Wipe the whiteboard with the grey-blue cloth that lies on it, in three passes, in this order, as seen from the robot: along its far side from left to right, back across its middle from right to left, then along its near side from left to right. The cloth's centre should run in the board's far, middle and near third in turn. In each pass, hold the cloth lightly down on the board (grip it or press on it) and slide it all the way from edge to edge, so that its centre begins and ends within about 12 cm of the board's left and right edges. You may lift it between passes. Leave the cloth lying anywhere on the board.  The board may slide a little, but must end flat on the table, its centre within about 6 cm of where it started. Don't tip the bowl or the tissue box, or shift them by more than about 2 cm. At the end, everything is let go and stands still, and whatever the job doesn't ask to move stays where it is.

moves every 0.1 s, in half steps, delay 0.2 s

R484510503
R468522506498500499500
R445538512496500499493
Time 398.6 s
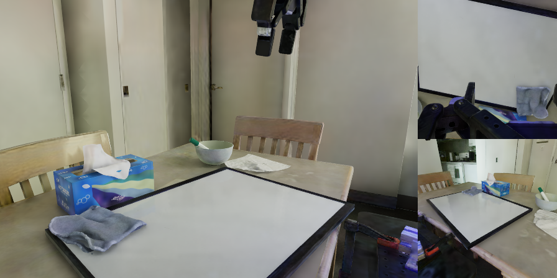C513 R527498360491598519444510418089e646423306

R427550515497500497493
R427548515495500496495
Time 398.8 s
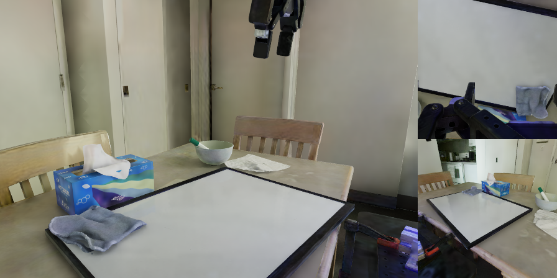C513 R526498360491598519444510418089e646423306

R419548518495502496496
R414546521495502496495
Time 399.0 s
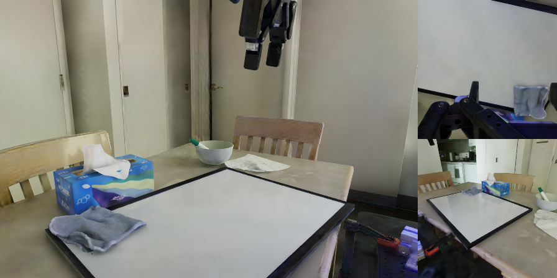C513 R521503361490598517445509417082e640419309

R409546523497504497500
R405550524497504497495
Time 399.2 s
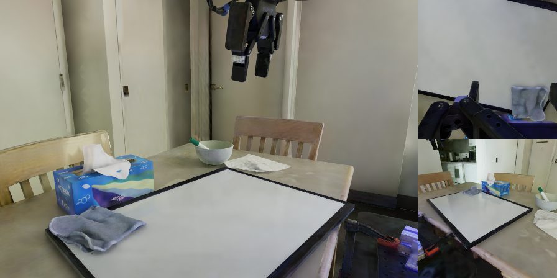C513 R517507361491598516446509416079e633415312

R405552524497502497495
R404552526497502497500
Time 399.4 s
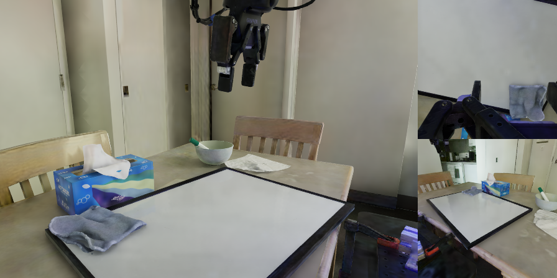C513 R511511362491599515446508416077e626412315

R403552527498502495495
R401552527498502495495
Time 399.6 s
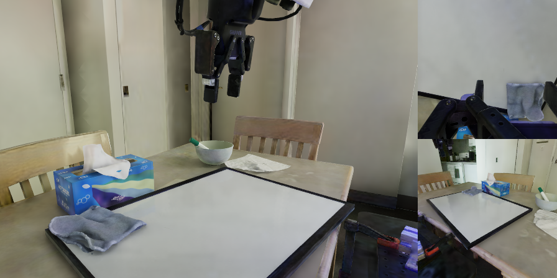C513 R505515364492599514446507416072e618409318

R401552527497502497500
R401554527495502496495
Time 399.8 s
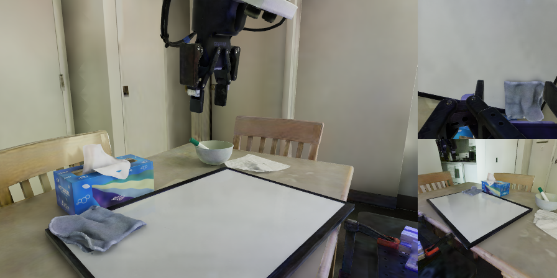C513 R500519365493599513446507416069e610408323

R401556527495502496495
R401556527497502497495
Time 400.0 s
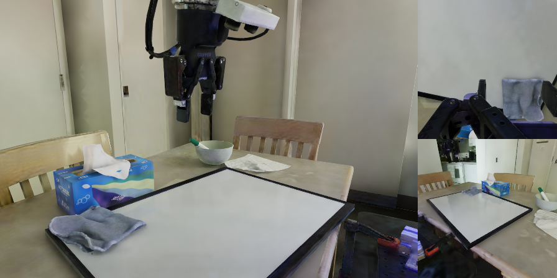C513 R494523366494599511446506416067e602407327

R400556524496502499495
R400556524496502499495
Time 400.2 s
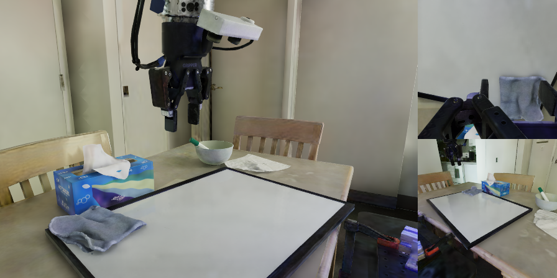C513 R488527368495599510446506416062e594408332

R400554524496502499495
R400556524496502499495
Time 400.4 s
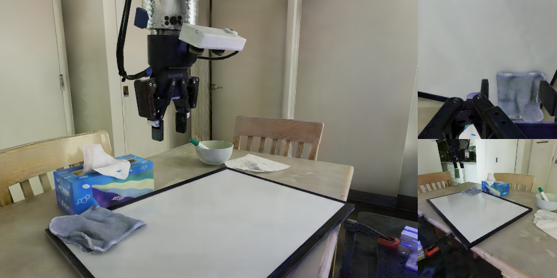C513 R484530369496599509447506416062e589409336

R400558524496502499495
R402558525496502499495
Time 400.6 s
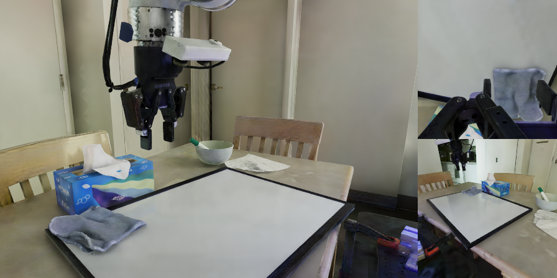C513 R476535370496600508447505415057e580411341

R402560525496502499494
R405564524496502499494
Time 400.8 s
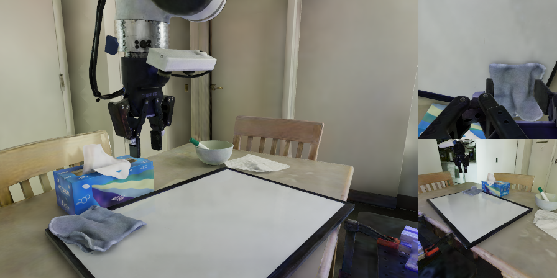C513 R471539371497600506447504415052e574414346

R407564522496502499495
R412568522
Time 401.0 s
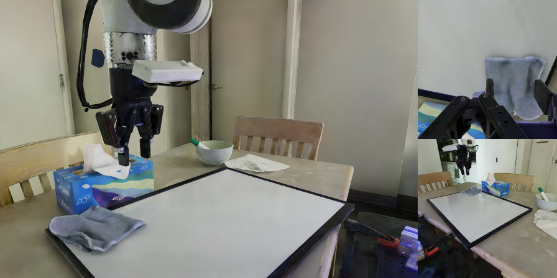C513 R465544373497600505447503415049e568418350

R414572523499502497500
R418572522499502496500
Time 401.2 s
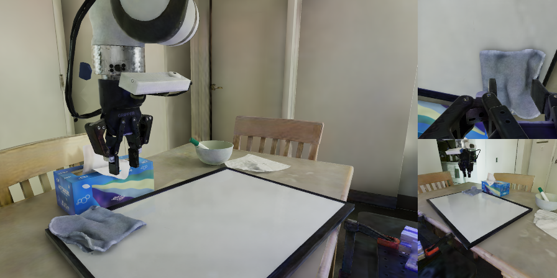C513 R460547374497600504447502415046e563421353

R425570520
R436564520499502496500
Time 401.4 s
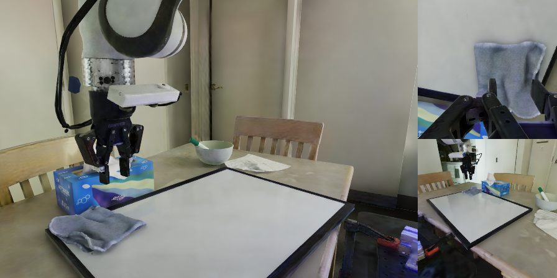C513 R454554375497600502448500415046e557427356

R447554519
R455542518
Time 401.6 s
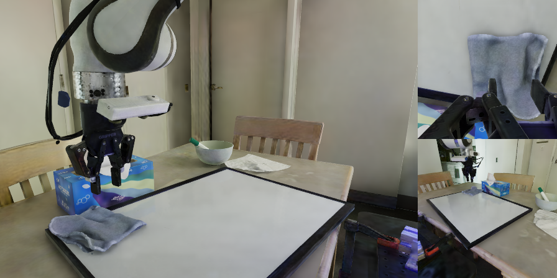C513 R449559375498600501448499415046e552432358

R464530517
R471524515503502497500
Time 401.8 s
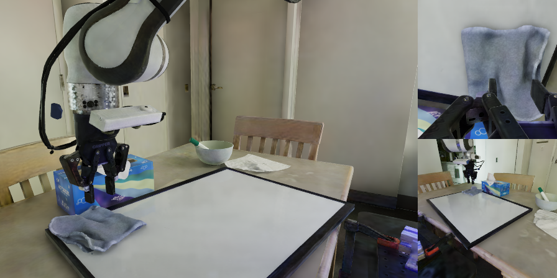C513 R447562376498600500447499415046e549436360

R478518514
R481516512
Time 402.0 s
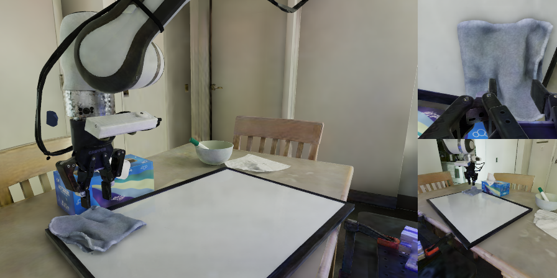C513 R444566376498600499447498415046e546439361

R483516513504500495500
R485516512
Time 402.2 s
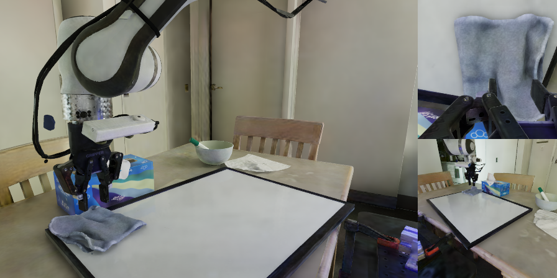C513 R442568377498600499447498415046e545441361

R485516512
R487512512
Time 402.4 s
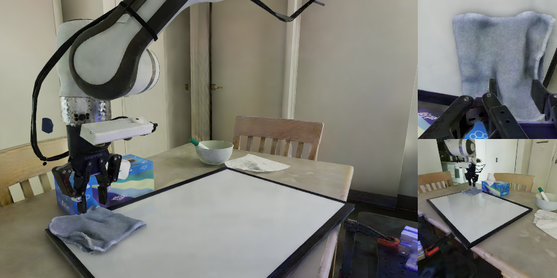C513 R442569377498600499447498415046e544442361

R492508512
R493502513
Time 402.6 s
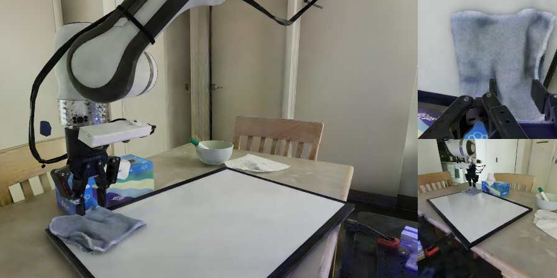C513 R441570377499600498447498415046e543444362

R496500511
R496498511
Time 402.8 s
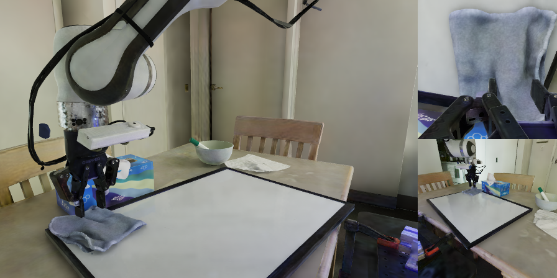C513 R440571377499600498447498415046e543444362

R497498509
R497498508
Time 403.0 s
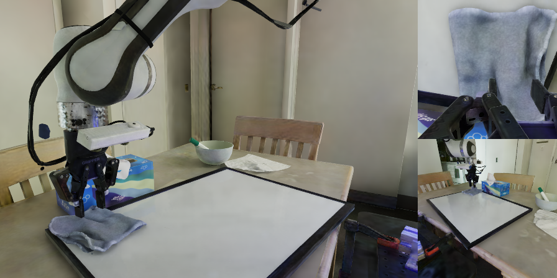C513 R440571377499600499447498415046e543445362

R496500505
hold
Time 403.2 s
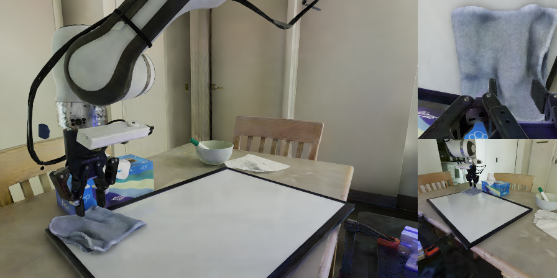C513 R440571378500600500447499415046e542445361

hold
hold
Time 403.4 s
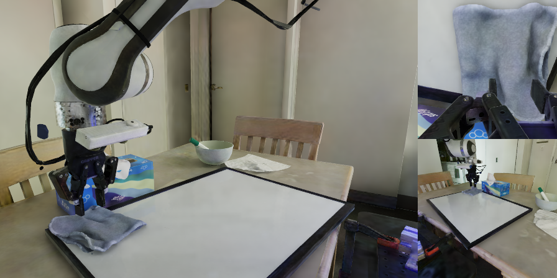C513 R440570378500600500448500415046e542445361

hold
hold
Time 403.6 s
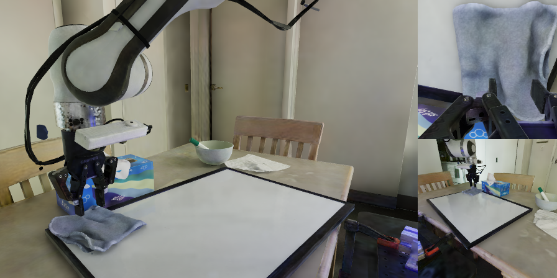C513 R440571378500600501447501415046e542445361

hold
R503504499
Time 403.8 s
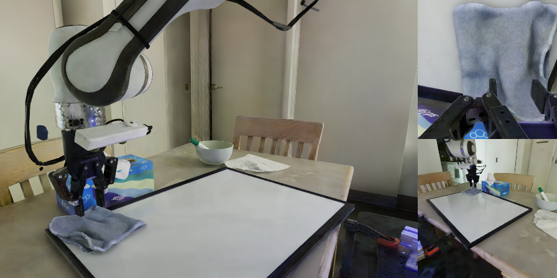C513 R440571378500600501447501415046e542446361

R503510499498500499500
R503514499
R503518499
R501520498
R498520499497502501500
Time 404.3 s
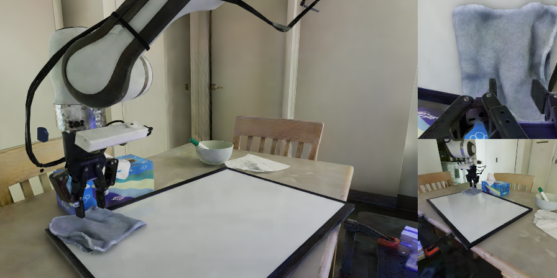C513 R440572378501600500447501415046e542446361

R496520499
R496520501
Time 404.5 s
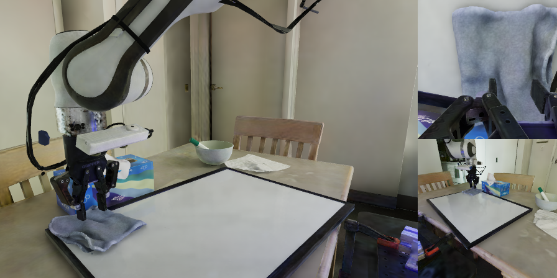C513 R441573378502600500447501415046e541447362

R494520500
R492520499
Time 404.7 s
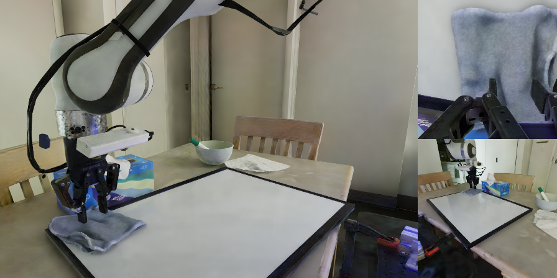C513 R441574378502600500447501415046e541447362

R491520501
R489520500
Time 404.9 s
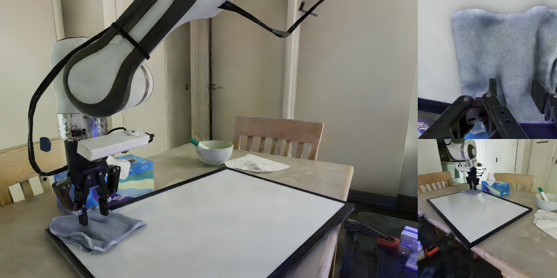C513 R441576378503600499446501416046e540448362

R489520500
R489522500
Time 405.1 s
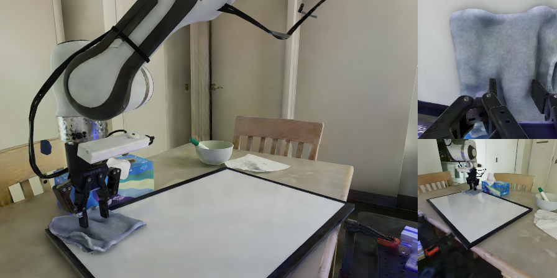C513 R441577378503600499446501416046e540449362

R492522499
R492526499
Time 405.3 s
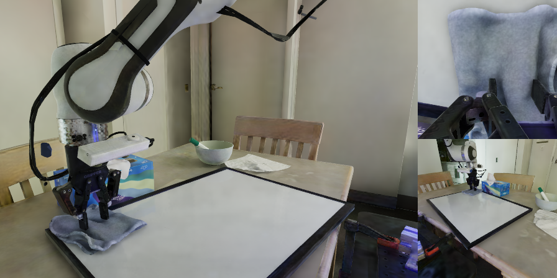C513 R441578378503600499446501416046e540450362

R500500500500500500500
hold
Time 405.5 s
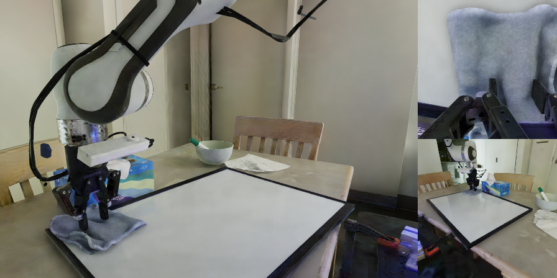C513 R441578378503600499446501416046e540450362

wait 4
R518508509
R535520516
R560522530500504500500
R583522540499506502500
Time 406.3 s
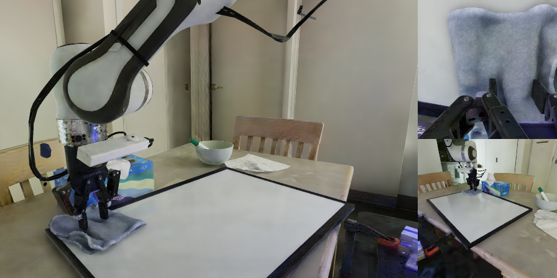C513 R441578379503600500446501416046e540450362

R592520541497508501500
R604518547498510499500
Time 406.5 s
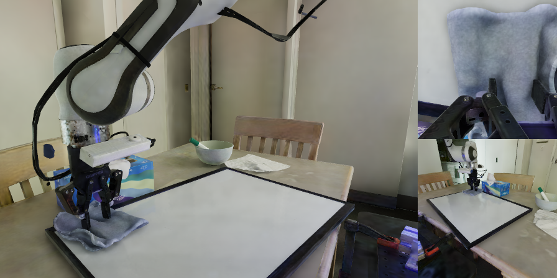C513 R442579381502600500445501416046e540449363

R612518548498512499500
R616518549497514501500
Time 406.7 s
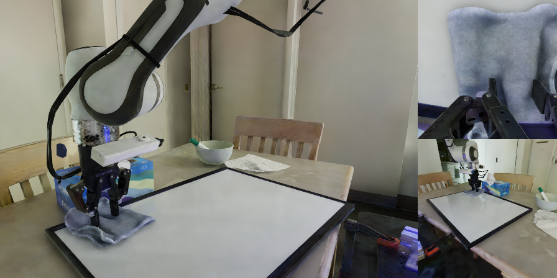C513 R445579383502600501444501417046e541448363

R599518531496512501500
R599516533496512501500
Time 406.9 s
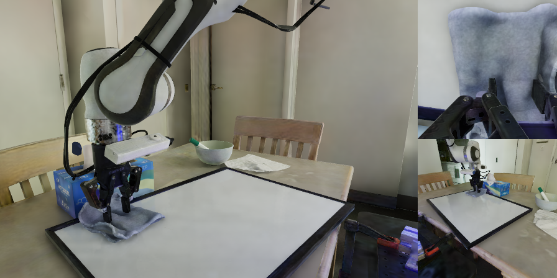C513 R451579389501600501441502419046e544445365

R599518537496514501500
R603518545496516501500
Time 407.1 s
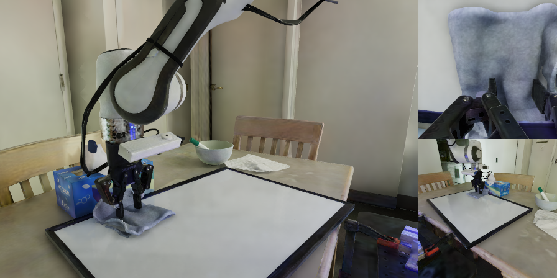C513 R456579393501600502439502421046e547442366

R589518531494514500500
R590518534494512500500
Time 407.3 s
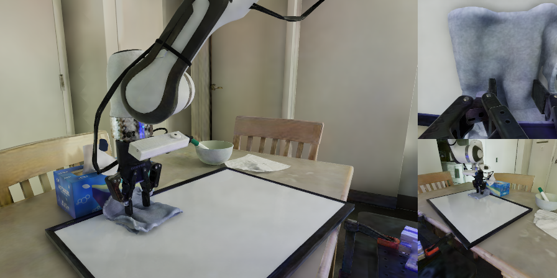C513 R461579397501600502437502423046e549441367

R590520538494510500500
R596518547493508502500
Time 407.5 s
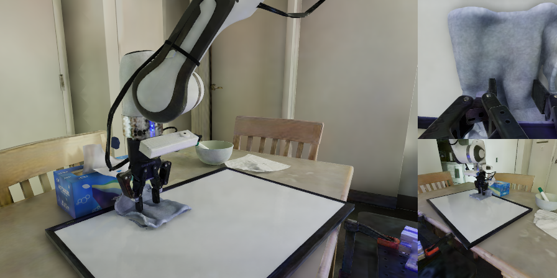C513 R465579401501600502434502425046e551439368

R582518533493506502500
R587520537493502502500
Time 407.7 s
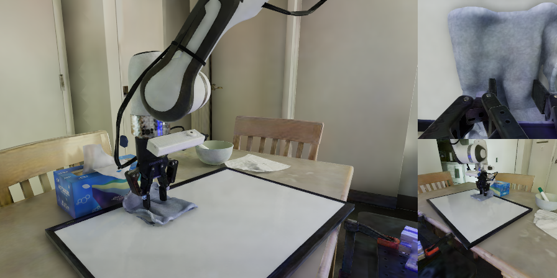C513 R469579405501600503432502427046e552438370

R589520538494498500500
R594520546494498500500
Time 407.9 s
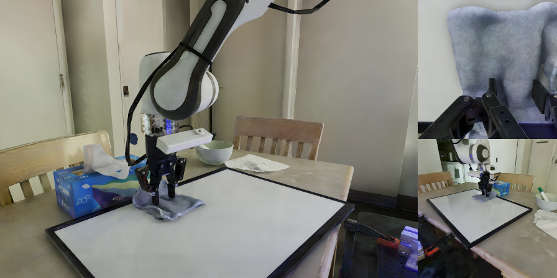C513 R472579408501600502430502428046e554438371

R580518531493498502500
R584516534493498502500
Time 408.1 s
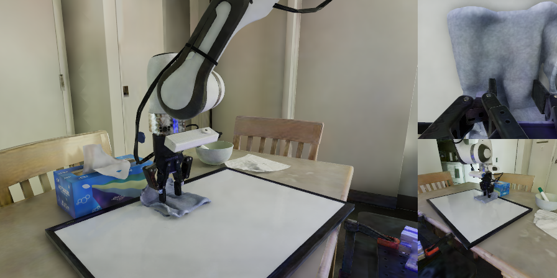C513 R477579413501600502430502429046e556437373

R585514536493496502500
R592514545495496502500
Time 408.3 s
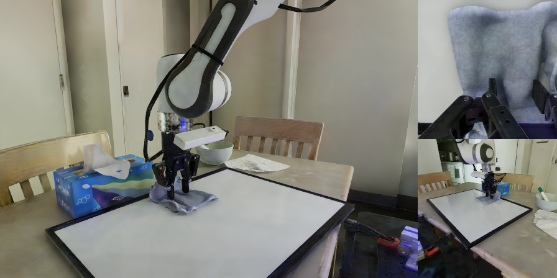C513 R482579418501600502429502429046e558436374

R576514531495496502500
R577514534495498502500
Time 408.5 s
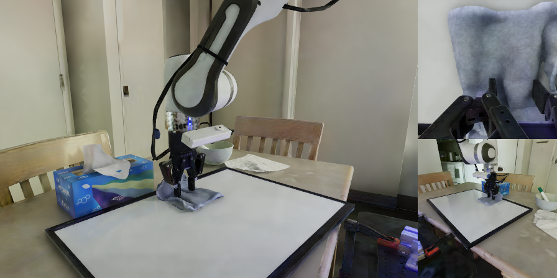C513 R486579422501600502430502429046e560435375

R579516534495498502500
R587516543495498502500
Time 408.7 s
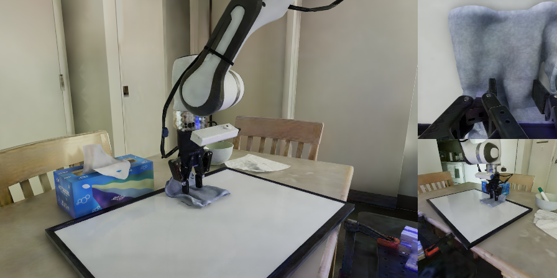C513 R490579426501600502430503429046e562435377

R572516530495496502500
R575516533494496504500
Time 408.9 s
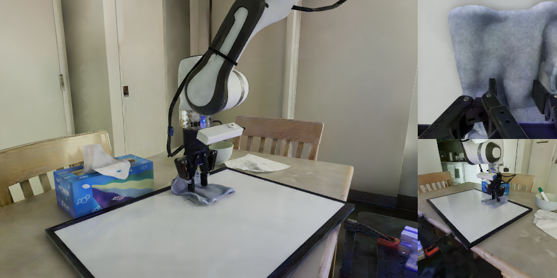C513 R494579430502600502430503429046e563435378

R577518536494496504500
R583518542494498504500
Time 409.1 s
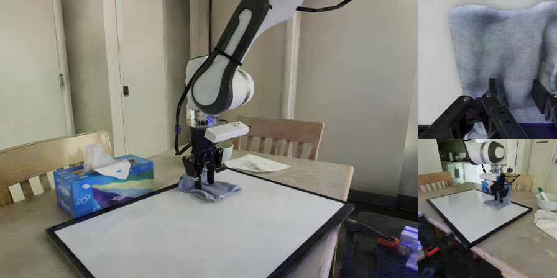C513 R499579434502600502430503429046e565435380

R570518529494498504500
R567516528495498502500
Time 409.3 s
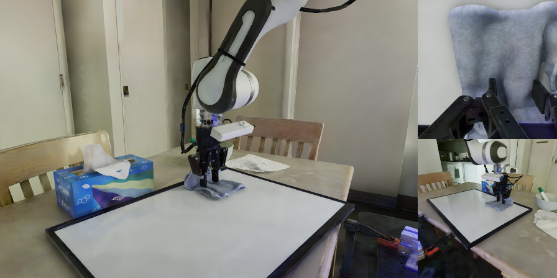C513 R503579438502600502430503429046e567435381

R558518521495496502500
R553518519494496504500
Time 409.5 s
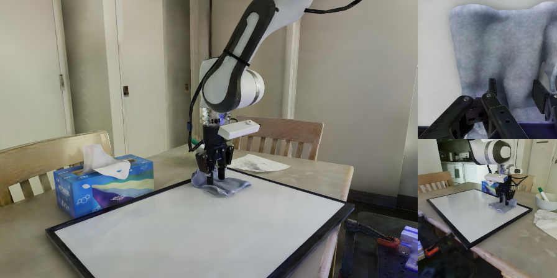C513 R507579443502600502429503429046e569435382

R550518515494496504500
R544520513494496504500
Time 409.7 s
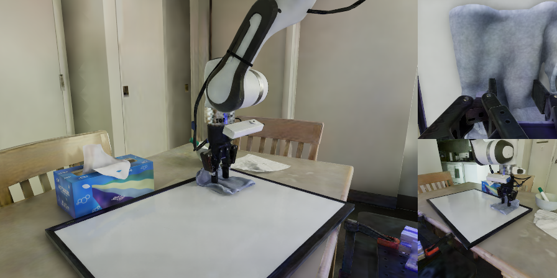C513 R510579445502600502430503429046e570435383

R537522509494498504500
R532522505494498504500
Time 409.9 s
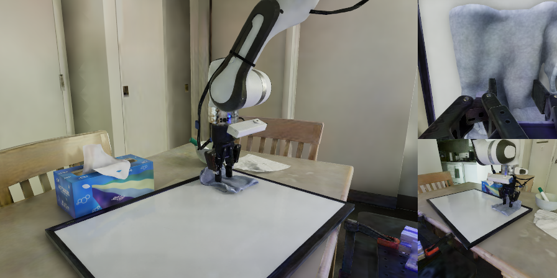C513 R512579447502600502430503429046e571435384

R527524501494498504500
R527526503495496502500
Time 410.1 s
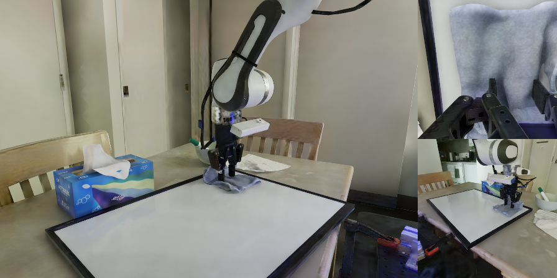C513 R515579449502600502430503429046e572435385

R527528503495496502500
R526530505494496504500
